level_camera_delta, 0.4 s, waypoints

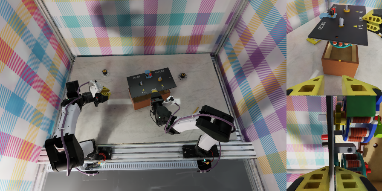R 57 775 462, -17 2 99, 5 100 -1, 5. L -199 747 445, 83 31 46, 49 -1 -87, 19. Camera 959, -1 87 49, 100 1 0

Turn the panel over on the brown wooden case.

R499501496502489505495 L500500500500500500499
